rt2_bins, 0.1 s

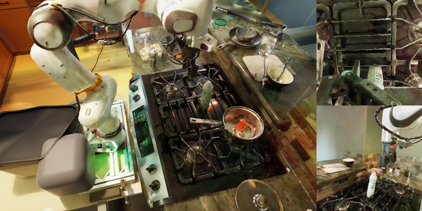R 404 67 485, -5 -6 -100, 2 100 -6, 88. Camera 144 -530 1105, 12 58 -80, 98 -20 0

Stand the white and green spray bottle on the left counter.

0 140 127 128 129 125 129 0
